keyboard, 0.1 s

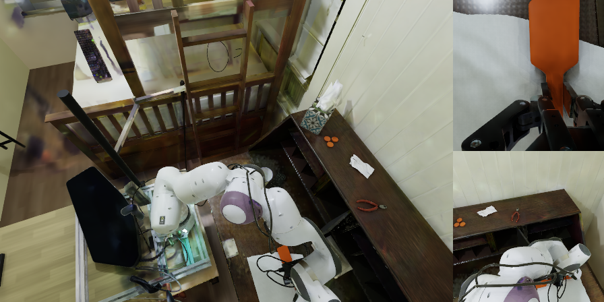R 302 1155 46, -10 93 36, 96 0 27, 20. Camera 1182, 0 85 52, 100 0 0

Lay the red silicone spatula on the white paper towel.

> x19
